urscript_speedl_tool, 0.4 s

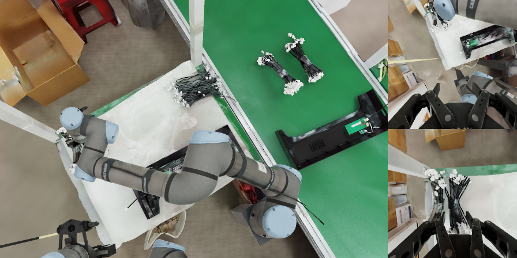R -459 1333 255, -14 99 -8, 86 17 49, 58. L -296 1001 -140, 0 100 1, 99 0 17, 87. Camera 1421, 0 97 23, 100 0 0

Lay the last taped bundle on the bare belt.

speedl(in_tool([0.000, 0.000, 0.001, 0.00, -0.01, -0.01]), a=5) # right
rq_move(89) # right
speedl(in_tool([0.000, 0.000, 0.000, 0.00, 0.00, 0.00]), a=5) # left
rq_move(0) # left
